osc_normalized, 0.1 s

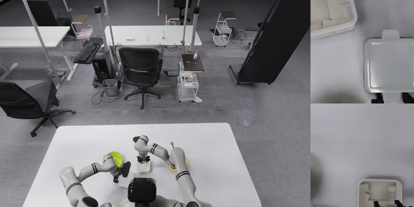R 349 26 96, 4 1 -100, 11 -99 -1, 33. L 258 216 18, 0 0 -100, -98 18 0, 42. Camera -74 -48 1248, 65 -1 -76, 0 -100 1

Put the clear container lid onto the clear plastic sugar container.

[0.016, -0.136, 0.002, 0.016, -0.006, 0.276, 0.12, -0.001, -0.008, -0.007, 0.000, 0.000, 0.000, -0.36]
